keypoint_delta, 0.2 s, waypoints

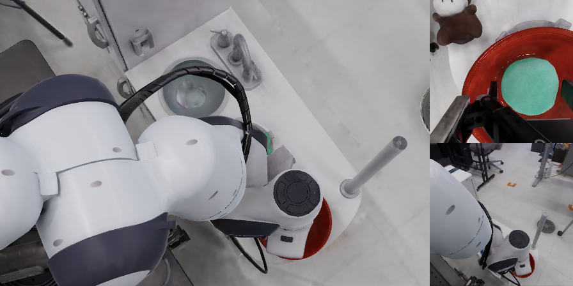R 145 1161 144, 7 100 2, 81 -7 58, 73. Camera 1232, 0 97 25, 100 0 0

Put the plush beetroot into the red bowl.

R495481504501501499498501503
